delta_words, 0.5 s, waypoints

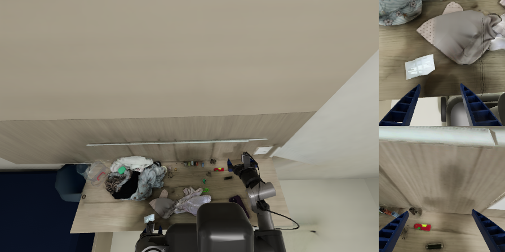R 268 1108 399, -13 59 80, 99 1 15, 102. L -232 1310 45, 2 78 63, 100 -1 -2, 63. Camera 1360, -2 87 49, 100 2 0

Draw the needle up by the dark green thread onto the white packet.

L right 54 down 75 near 60 tipaway 10 cw 8 tipright 1 close 32
